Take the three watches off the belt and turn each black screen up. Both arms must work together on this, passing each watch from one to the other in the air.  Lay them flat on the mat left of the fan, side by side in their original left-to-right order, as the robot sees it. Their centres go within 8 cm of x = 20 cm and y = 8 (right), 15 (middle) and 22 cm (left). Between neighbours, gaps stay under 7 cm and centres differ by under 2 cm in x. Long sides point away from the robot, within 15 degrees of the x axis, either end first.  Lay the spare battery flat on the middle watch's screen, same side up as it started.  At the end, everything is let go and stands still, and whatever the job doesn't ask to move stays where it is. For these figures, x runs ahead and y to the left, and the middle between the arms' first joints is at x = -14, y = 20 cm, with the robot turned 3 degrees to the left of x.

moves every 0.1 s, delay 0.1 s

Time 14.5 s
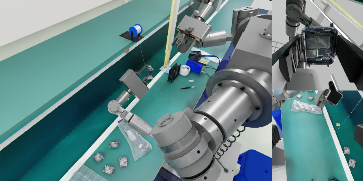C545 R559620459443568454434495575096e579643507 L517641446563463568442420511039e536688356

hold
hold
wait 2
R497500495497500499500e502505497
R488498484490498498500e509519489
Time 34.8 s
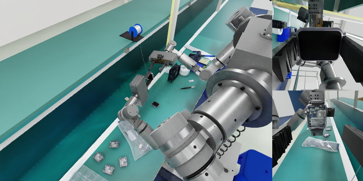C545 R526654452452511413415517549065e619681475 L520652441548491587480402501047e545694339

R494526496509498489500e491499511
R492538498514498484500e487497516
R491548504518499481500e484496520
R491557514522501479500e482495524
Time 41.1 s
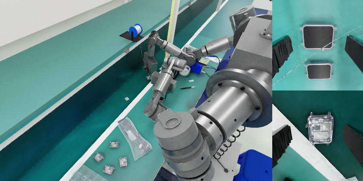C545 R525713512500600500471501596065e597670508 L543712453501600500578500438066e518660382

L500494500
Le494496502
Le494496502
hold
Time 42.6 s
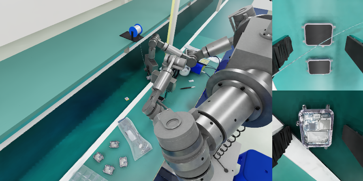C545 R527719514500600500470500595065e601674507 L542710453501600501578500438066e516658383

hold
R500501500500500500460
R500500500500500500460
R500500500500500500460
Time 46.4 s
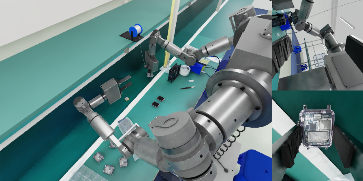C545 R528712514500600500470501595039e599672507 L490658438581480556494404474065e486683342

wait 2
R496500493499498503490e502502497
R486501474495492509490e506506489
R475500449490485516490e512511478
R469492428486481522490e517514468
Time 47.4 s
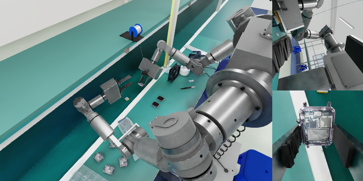C545 R507698468453579461435499576039e611679487 L490658438581480556494404474065e486683342

R488423444481496535490e533507456
R496426466484501529490e530503461
R501435484486504524490e525500467
R503452496490504517490e520499476
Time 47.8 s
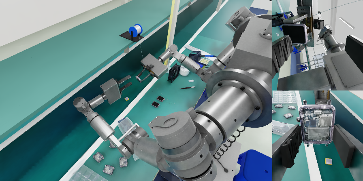C545 R502665448425534444436485576039e623682470 L490658438581480556494404474065e486683342

R503472500494503510490e511499486
R501490500497502503490e505500495
hold
hold
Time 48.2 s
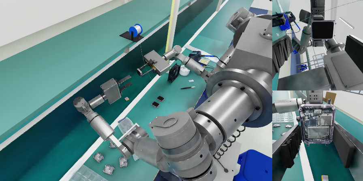C545 R503655447419520445442483579039e628682464 L490658438581480556494404474065e486683342

hold
hold
L515495511e508501506
L543483531498501500500e524503517
L548480531e526503519
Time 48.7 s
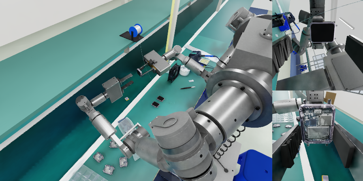C545 R503655447419520445442483579039e628682464 L495656442580480556493403475065e488683344

L524490513e513502508
L506498503
hold
hold
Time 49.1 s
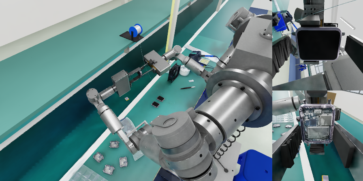C545 R503655447419520445442483579039e628682464 L505652448581481555493403476065e494684348

hold
L500500500500500500460
L500500500500500500460
L500500500500500500460
L500500500500500500460
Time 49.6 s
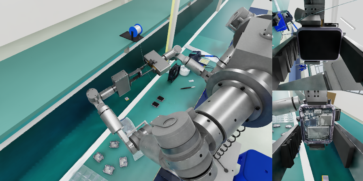C545 R503655447419520445442483579039e628682464 L505652448581481555493403476047e494684348

L500500500500500500460
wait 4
R500501500500500500539
R500500500500500500539
R500500500500500500527
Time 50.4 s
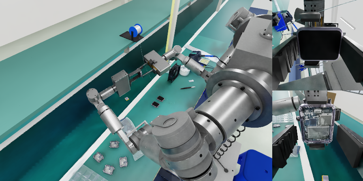C545 R503655447419520445442483580064e628682464 L505652448581481555493403476047e494684348

hold
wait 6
R512497510e504504503
R535491526e513510508
R539491527e515511508
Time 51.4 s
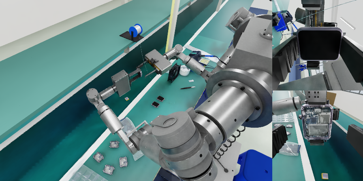C545 R507654450419520444441483579077e630683464 L505652448581481555493403476047e494684348

R519497513e508506504
R503500503
hold
hold
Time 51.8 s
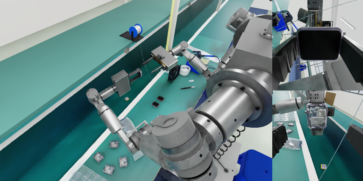C545 R515652455419520445442483579077e633686467 L505652448581481555493403476047e494684348

hold
R499499525498504501500e500502504
R501496582494513504500e501506514
R509496620493520506500e502508521
R513498599496517504500e502507518
R507500539499507501500e501503508
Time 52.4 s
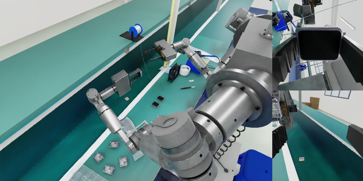C545 R517650490409511461460487591077e633688472 L505652448581481555493403476047e494684348

R501500506
hold
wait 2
L503501501e501500501
L513504505499502503490e501498504
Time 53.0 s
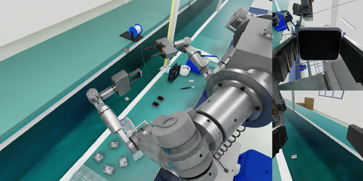C545 R518650496407510464463487592077e633688474 L505652448581481555493403476047e494684348

L526508511498505506490e501494510
L536512515498508508490e501491515
L547517517497510511490e502488519
L555521517496511515490e504486522
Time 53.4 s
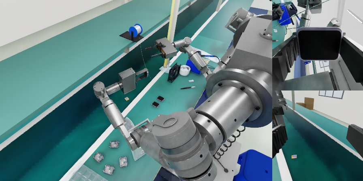C545 R518650496407510464463487592077e633688474 L518657453587491548501402480047e494681353

L560526516496513518490e505484525
L562531514497514520490e506481527
L560536510498514522490e508480527
L557540505498515524490e510478528
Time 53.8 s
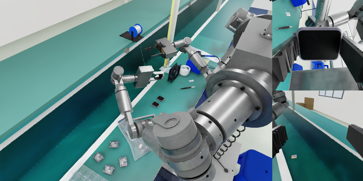C545 R518650496407510464463487592077e633688474 L544670459593520530526405482047e497673364

L551543502498516526490e512475529
L541545500499515527490e514474529
L531546498501515529490e515474527
L520544498502515530490e516473526
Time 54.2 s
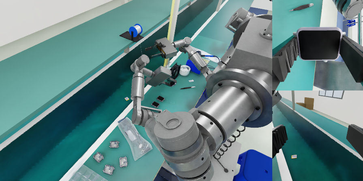C545 R518650496407510464463487592077e633688474 L564690460582557509557422475047e503663376

L509541500502515530490e518472525
L499536502503514529490e518473523
L491529504504513528490e518475519
L484523506504512527490e518476517
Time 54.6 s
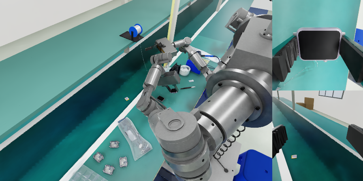C545 R518650496407510464463487592077e633688474 L566707460549587497578454457047e510652386

L480516509504511525490e518478515
L479510510504510522490e517481512
L480506510504508519490e514484509
L483502509503506515490e511487507
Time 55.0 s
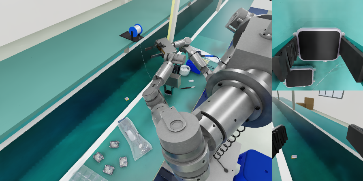C545 R518650496407510464463487592077e633688474 L557714464515599498581487443047e517643391

L487500507502504511490e509490505
L493499505501503506490e506495503
L497499502e502498501
hold
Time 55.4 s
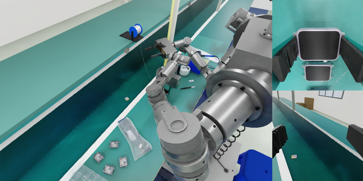C545 R518650496407510464463487592077e633688474 L553714466501600500579499438047e520640393

hold
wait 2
L501506500e499498501
L501516501e498494502
L499517501e497494502
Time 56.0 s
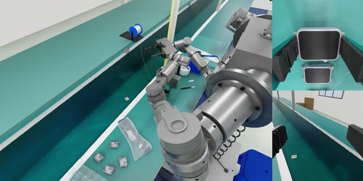C545 R518650496407510464463487592077e633688474 L553717466502600500578499438047e520639394

L497508500e498497501
L498502500
hold
hold
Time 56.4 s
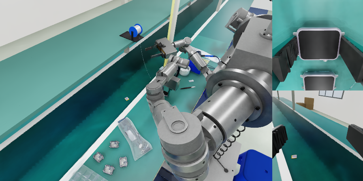C545 R518650496407510464463487592077e633688474 L552720466501600500578499438047e520638394

hold
L501500500500500500514
L501500500500500500512
L500500500500500500506
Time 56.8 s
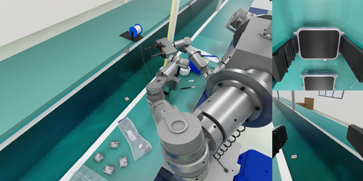C545 R518650496407510464463487592077e633688474 L553720466501600500578499438057e520638394

hold
hold
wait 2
L500494500
L500488500
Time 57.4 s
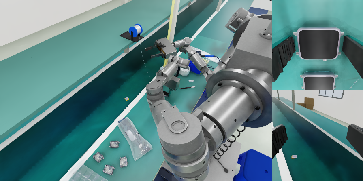C545 R518650496407510464463487592077e633688474 L553719466501600500578499438059e520637394

L500486500
L500486500
L499486501
L499485501
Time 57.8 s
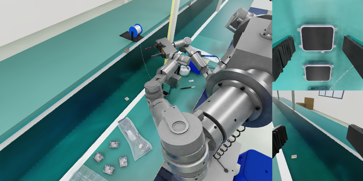C545 R518650496407510464463487592077e633688474 L553714466501600500578499438059e518635395

L500488501e493487503
L500494500e495490502
L498498501
hold
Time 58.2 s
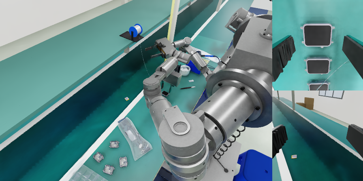C545 R518650496407510464463487592077e633688474 L553710466501600500578499438059e516631396

hold
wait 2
L492500500e494502498
L472502500500504500500e482507495
L447504500500507499500e468512489
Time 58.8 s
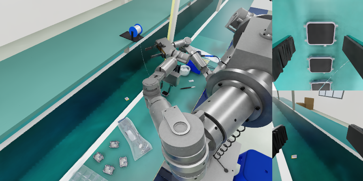C545 R518650496407510464463487592077e633688474 L549710467501600500577499437059e513632395

L426506497500508499500e457517483
L411507491500509499500e451520477
L405507484500509499500e450520472
L406507479500508500500e453519469
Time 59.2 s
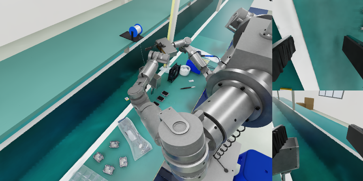C545 R518650496407510464463487592077e633688474 L516712464502600500567499426059e496639387

L415506476500506501500e460516470
L431505477500505501500e468513474
L459503484e481508483
L485501493e493503493
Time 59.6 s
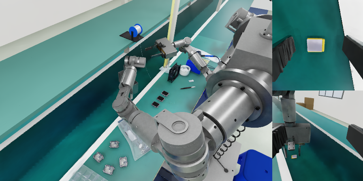C545 R518650496407510464463487592077e633688474 L483714456501600500560500420059e481645377

L498500499
hold
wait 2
L500507500e502503500
L500519501500501500500e505507499
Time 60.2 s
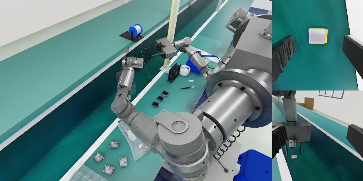C545 R518650496407510464463487592077e633688474 L481715455501600500560500420059e479646375

L501520501e505507500
L501510500e503503500
hold
hold
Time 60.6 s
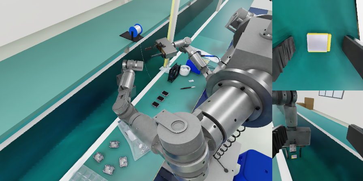C545 R518650496407510464463487592077e633688474 L481721455501600500559500420059e481648375

hold
hold
L500500500500501500462
L500500500500501500462
L500500500500500500487
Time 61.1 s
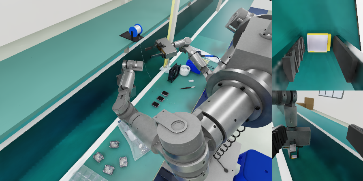C545 R518650496407510464463487592077e633688474 L481721455501600500559500419031e481648375

L500500500500500500495
L500500500500500500495
L500500500500500500495
L500494500500500500505
L500488500
L500486500
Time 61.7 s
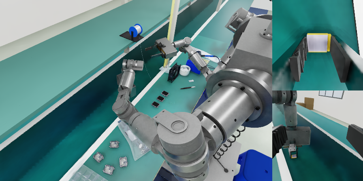C545 R518650496407510464463487592077e633688474 L481719455501600500559500419027e481647375

L500486500
L499486501
L499487501
L500493500
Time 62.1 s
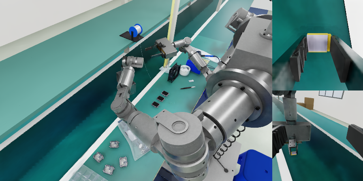C545 R518650496407510464463487592077e633688474 L481713455501600500559500419027e479645376

L500498500
hold
hold
L505499502500503500500e501500501
L519498507501511500500e504498504
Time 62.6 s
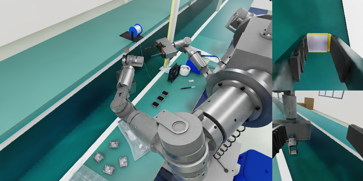C545 R518650496407510464463487592077e633688474 L481712455501600500558500419027e479644376

L536496511502521500500e508495508
L550495512502530501500e512493511
L560496510501536501500e516492514
L567498506501539501500e518491515
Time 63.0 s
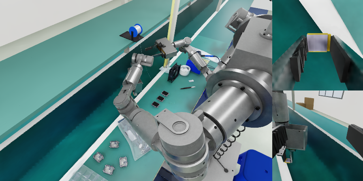C545 R518650496407510464463487592077e633688474 L499710459501600502524502403027e483642380

L571500500501541501500e518490515
L568502493499541501500e519490514
L561504489498537501500e519490513
L551505487499531501500e516492511
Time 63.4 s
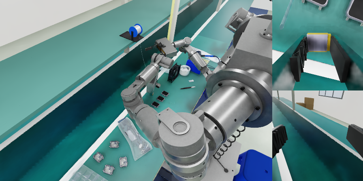C545 R518650496407510464463487592077e633688474 L529711458501600501464501407027e491638386

L535505488499523501500e511495507
L521503491499514500500e507497504
L508501497500505500500e502498502
hold
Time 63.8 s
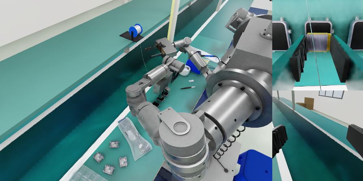C545 R518650496407510464463487592077e633688474 L542712454501600500438500421027e495636389

hold
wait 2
L500505500e502502500
L499515501e504507499
L499517501e504508499
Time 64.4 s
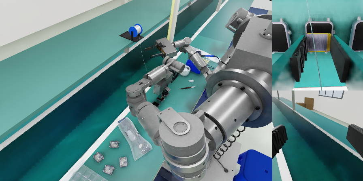C545 R518650496407510464463487592077e633688474 L542714454501600500438500422027e496636389

L499508500e503503500
hold
hold
hold
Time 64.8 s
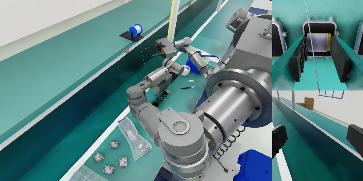C545 R518650496407510464463487592077e633688474 L542717454501600500438500422027e496638388

hold
L500500500500500500520
L500500500500500500520
L500500500500500500506
hold
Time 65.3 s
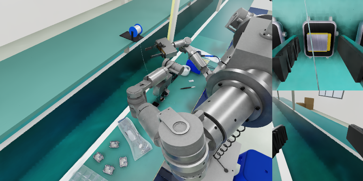C545 R518650496407510464463487592077e633688474 L542718454501600500438500422046e496638388

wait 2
L500494500
L500488500
L500486500
L500486500
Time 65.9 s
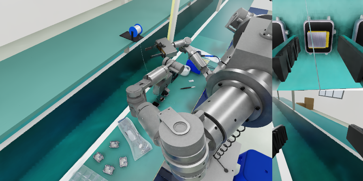C545 R518650496407510464463487592078e633688474 L542714454500600500438500422046e496636389

L500486500
L500486500
L501486501
L501486501
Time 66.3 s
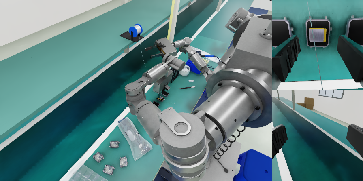C545 R518650496407510464463487592078e633688474 L542708454500600500438500422046e495633389

L500486500
L500486500
L500492501
L500498501
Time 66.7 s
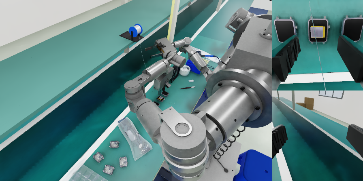C545 R518650496407510464463487592078e633688474 L542703454500600500438500422046e494630390

hold
hold
hold
hold
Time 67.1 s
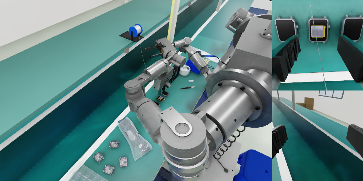C545 R518650496407510464463487592078e633688474 L542703454500600500438500422046e494630390

hold
hold
hold
hold
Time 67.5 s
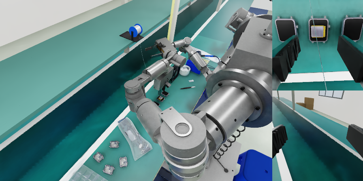C545 R518650496407510464463487592078e633688474 L542703454501600500438500422046e494630390

hold
hold
hold
hold
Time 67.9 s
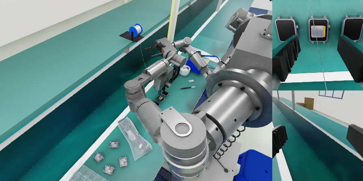C545 R518650496407510464463487592078e633688474 L542703454501600500438500422046e494630390

done
